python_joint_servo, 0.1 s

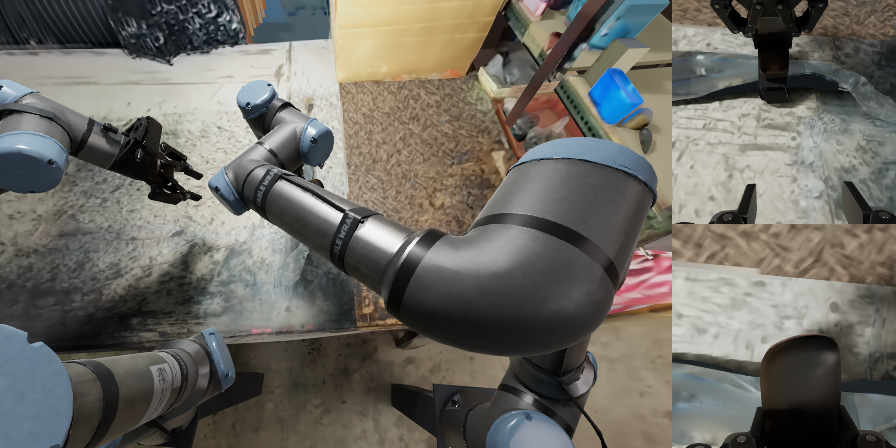R joints -37 -124 -77 -76 83 130, 536 87 110, 3 -17 -99, -97 -22 0, 49. L joints -57 -83 -116 -83 58 113, 457 317 214, 13 -54 -83, -97 -23 0, 61. Camera 103 -35 761, 45 3 -89, 7 -100 0
right.servo_j([-0.640, -2.157, -1.338, -1.332, 1.441, 2.277])
right.gripper.move(0.049)
left.servo_j([-0.999, -1.454, -2.031, -1.451, 1.019, 1.967])
left.gripper.move(0.061)

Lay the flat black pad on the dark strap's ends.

right.servo_j([-0.641, -2.161, -1.348, -1.318, 1.441, 2.277])
right.gripper.move(0.075)
